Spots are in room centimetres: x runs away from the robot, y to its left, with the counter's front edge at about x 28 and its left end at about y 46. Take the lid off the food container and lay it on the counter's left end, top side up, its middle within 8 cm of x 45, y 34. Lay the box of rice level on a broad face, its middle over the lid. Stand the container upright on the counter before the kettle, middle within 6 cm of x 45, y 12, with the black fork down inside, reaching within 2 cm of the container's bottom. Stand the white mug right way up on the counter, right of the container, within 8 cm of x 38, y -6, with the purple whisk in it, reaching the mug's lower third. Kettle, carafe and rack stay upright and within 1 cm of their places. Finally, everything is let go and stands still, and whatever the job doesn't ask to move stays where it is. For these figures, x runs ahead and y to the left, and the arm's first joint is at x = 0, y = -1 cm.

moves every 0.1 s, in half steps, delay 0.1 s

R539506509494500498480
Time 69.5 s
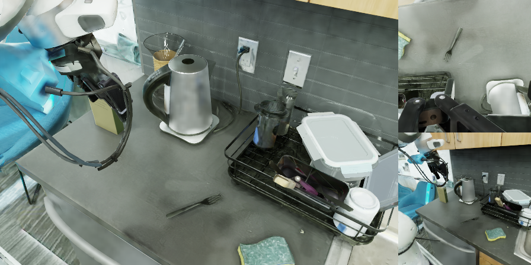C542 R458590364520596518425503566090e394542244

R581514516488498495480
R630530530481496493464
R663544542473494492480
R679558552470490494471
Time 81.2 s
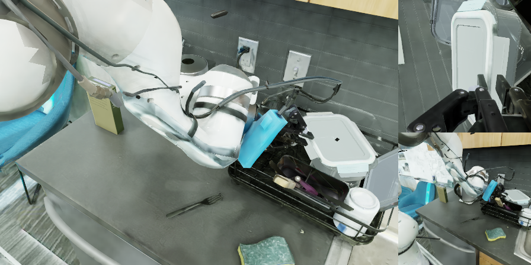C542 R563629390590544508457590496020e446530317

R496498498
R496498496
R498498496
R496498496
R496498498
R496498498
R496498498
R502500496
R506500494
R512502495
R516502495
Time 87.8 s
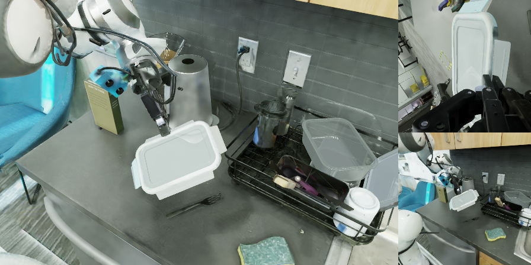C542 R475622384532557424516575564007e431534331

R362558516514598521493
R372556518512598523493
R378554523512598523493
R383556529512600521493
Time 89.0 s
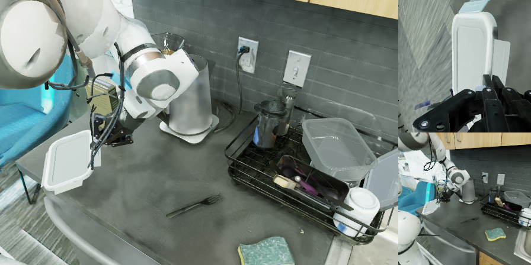C542 R424649402423562487561578514007e437532326

R443548558499602518493
R453552559497592518494
R462556555495580516494
R477554536497554512494
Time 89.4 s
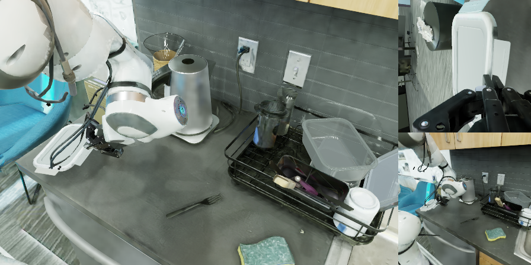C542 R416657412421554529552584485007e436530323

R490556523500532506494
R499558514500516504494
R503562512500510502494
R503550512502506502494
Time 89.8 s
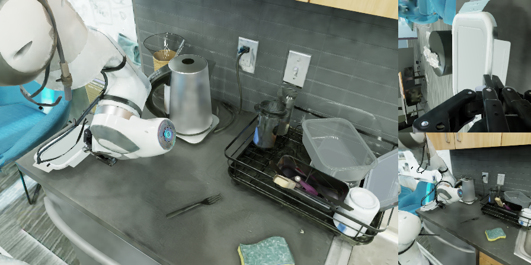C542 R413664414425552541546585475006e435531325

R503536516
R505522518
R504512520
R505508518
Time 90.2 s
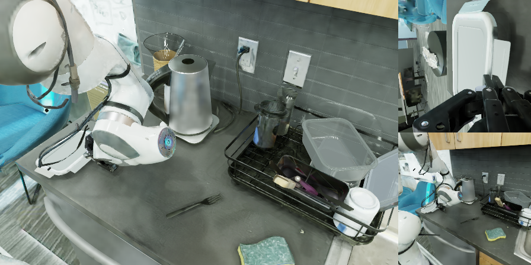C542 R413668414425552541546585474006e436533329

R503508516
R503510512
R501510508
R500508504
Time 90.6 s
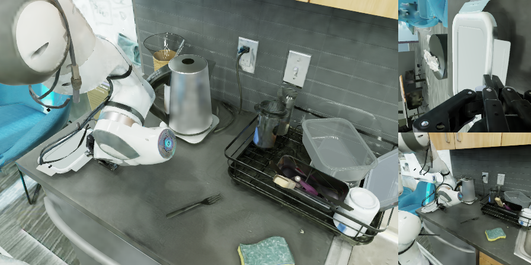C542 R414668415426552543545586475006e436534330

R500504502
hold
R498496500
R498496498
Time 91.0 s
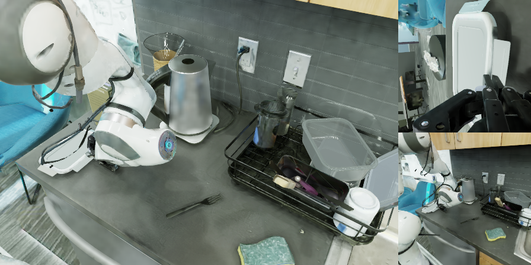C542 R414669416426551543545586475006e436535331

R498496498
hold
R502496498
R502496498
R502496498
R500496498
hold
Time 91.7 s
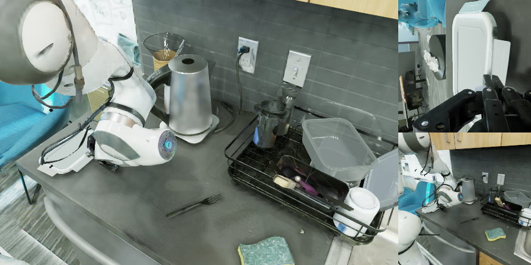C542 R414669416426551543545586475006e436535331

hold
R500496498500500500514
R500496498500500500510
R500496498500500500510
hold
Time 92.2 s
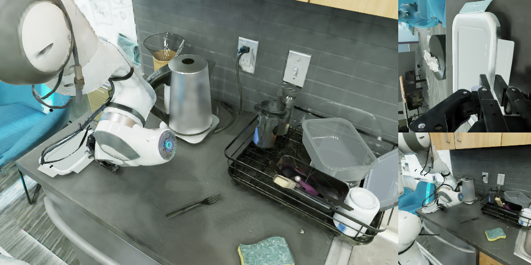C542 R414669416426551543545586475016e436535331

hold
hold
hold
hold
hold
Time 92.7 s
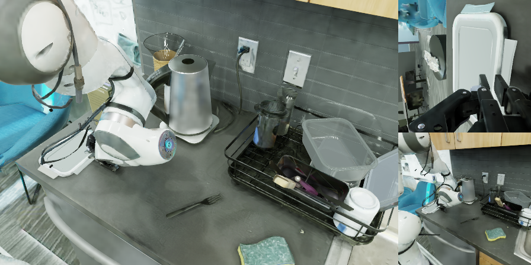C542 R414669416426551543545586475016e436534331

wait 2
R498502496
R500480496
R502460494
R498436496497482488500
R494420496496462474500
